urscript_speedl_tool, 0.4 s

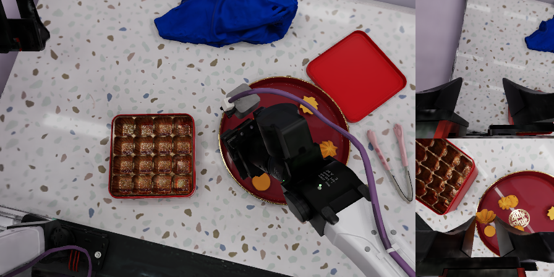R 72 618 116, -43 77 47, 79 8 60, 43. L -336 516 309, 1 72 70, 100 -1 -1, 89. Camera 735, 1 98 21, 100 -1 0

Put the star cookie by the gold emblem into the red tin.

speedl(in_tool([0.021, -0.097, 0.026, 0.10, 0.38, -0.13]), a=5) # right
rq_move(166) # right
speedl(in_tool([0.000, 0.000, 0.000, 0.00, 0.00, 0.00]), a=5) # left
rq_move(0) # left
